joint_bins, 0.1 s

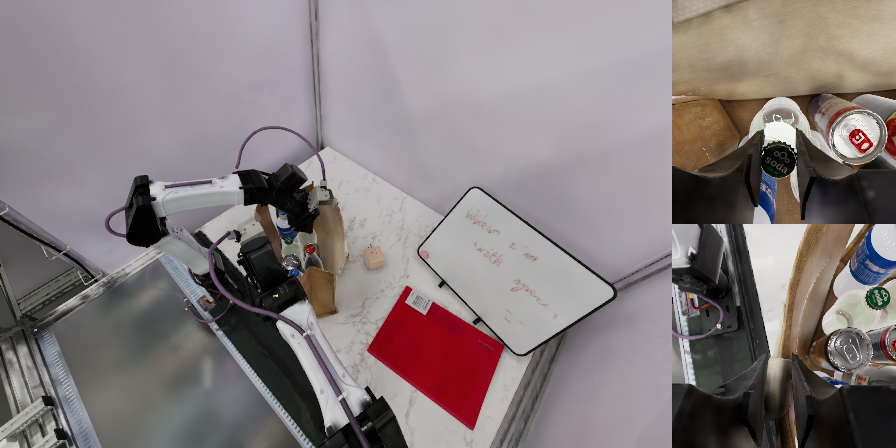R joints 75 88 76 -22 -1 -1, 104 128 231, 18 81 -55, 98 -21 0, 17. L joints -20 77 63 -38 9 12, 311 172 164, 51 -36 -78, -57 -82 1, 25. Camera -2 -240 858, 43 41 -80, 69 -72 0

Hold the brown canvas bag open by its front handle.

128 128 128 128 128 128 0 128 128 128 129 128 128 1
